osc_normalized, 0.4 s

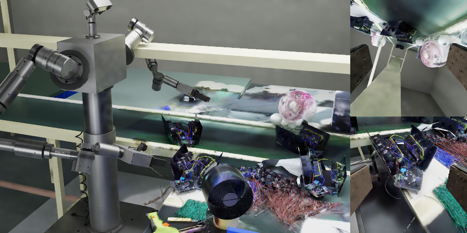R 385 -315 162, 52 74 -43, 84 -53 12, 78. L 372 439 182, 94 0 -35, -11 95 -30, 78. Camera 934 -1616 857, -32 88 -34, 94 34 0

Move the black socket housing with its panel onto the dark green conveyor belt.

[0.051, 0.246, -0.012, -0.014, -0.145, 0.485, -0.99, 0.000, 0.000, 0.000, 0.000, 0.000, 0.000, -1.00]
